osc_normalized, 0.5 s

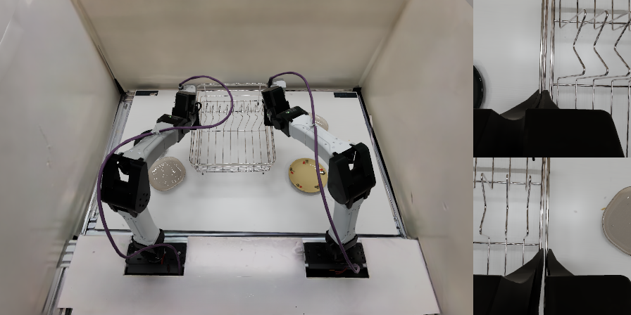R 475 -108 165, 78 1 -63, 4 -100 2, 3. L 466 194 153, 77 0 -63, 1 -100 2, 3. Camera -168 19 952, 51 1 -86, 0 -100 -1

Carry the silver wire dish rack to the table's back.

[0.245, -0.251, -0.040, -0.005, -0.002, -0.066, 1.00, 0.319, -0.253, -0.049, 0.006, -0.001, -0.067, 1.00]
